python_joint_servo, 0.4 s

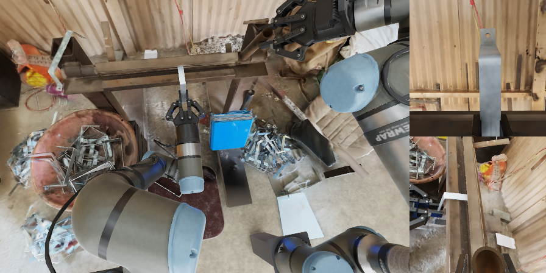R joints -78 -88 -89 -56 121 -72, 579 -196 926, 40 64 -66, 89 -9 45, 31. L joints -117 -133 -112 73 114 184, 599 1 682, 99 -3 10, 3 100 1, 18. Camera 228 23 1286, 33 -11 -94, -16 -99 6
right.servo_j([-1.355, -1.538, -1.545, -0.983, 2.118, -1.251])
right.gripper.move(0.031)
left.servo_j([-2.038, -2.325, -1.957, 1.277, 1.989, 3.205])
left.gripper.move(0.018)

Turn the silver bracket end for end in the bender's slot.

right.servo_j([-1.332, -1.444, -1.726, -0.771, 2.086, -1.253])
left.servo_j([-2.038, -2.315, -1.964, 1.258, 1.990, 3.201])
left.gripper.move(0.000)
